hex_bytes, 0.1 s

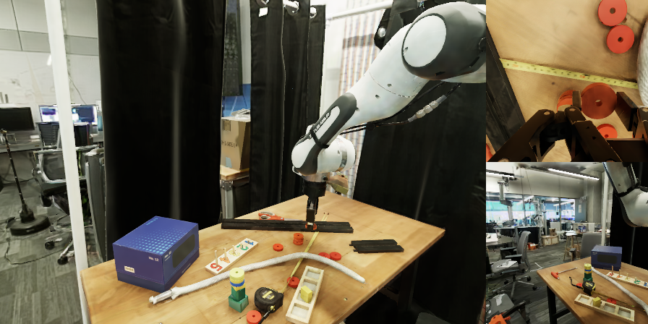R 228 437 829, -1 100 2, -34 1 -94, 36. Camera 531, 0 25 97, 100 1 0

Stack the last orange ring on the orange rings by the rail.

7CA7E17FA800800800FFF
